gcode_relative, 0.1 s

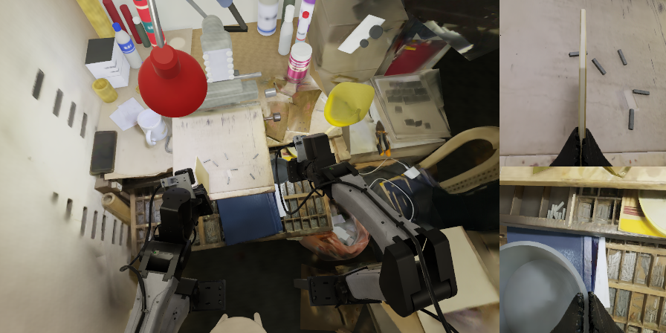R 368 -97 90, 47 28 -84, 24 -95 -18, 6. L 280 179 165, 79 -15 -60, 6 -95 32, 3. Camera 50 51 842, 40 -2 -92, -4 -100 0

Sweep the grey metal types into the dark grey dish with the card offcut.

T1 G91 G1 X0.0 Y0.0 Z0.0 A0.0 B0.0 C0.0 S0.0
T2 G91 G1 X-0.2 Y-2.5 Z-0.9 A-0.3 B0.2 C0.0 S0.0
